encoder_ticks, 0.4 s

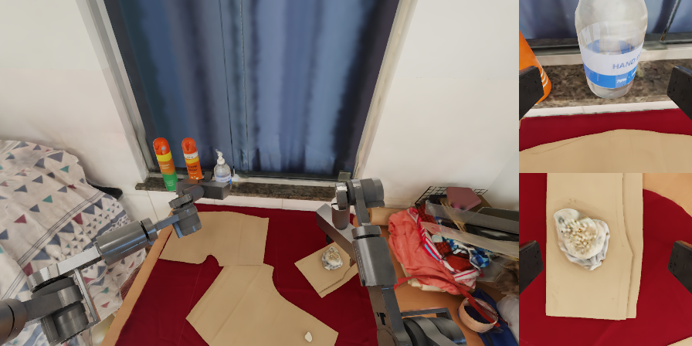R joints 138 -102 -89 -68 -24 108 56, 554 -269 114, 15 -22 -96, -84 -54 -1, 94. L joints -127 -88 149 -66 19 47 -63, 816 179 197, 86 -14 -50, -16 -99 0, 94. Torso joints 400. Base. Camera 55 -2 829, 79 0 -61, 0 -100 -1
3620,884,1034,1272,1772,3277,2683,94,601,1048,3739,1298,2261,2581,1329,94,400,0,0,2048

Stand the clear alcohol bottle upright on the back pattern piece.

3620,884,1034,1272,1772,3277,2683,94,587,1020,3698,1366,2245,2514,1377,94,400,0,0,2048
